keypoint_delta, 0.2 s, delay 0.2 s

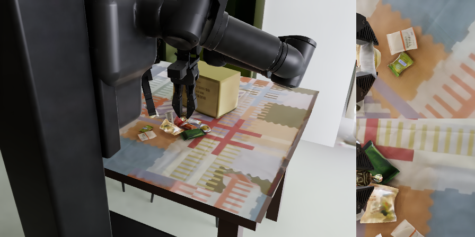R 22 570 1078, 0 100 0, -93 0 36, 24. L -93 570 1107, 17 98 2, -17 0 99, 40. Camera 656, 0 48 88, 100 0 0

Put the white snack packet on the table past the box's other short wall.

R581491506479502512498496522 L432492574509497500528494517
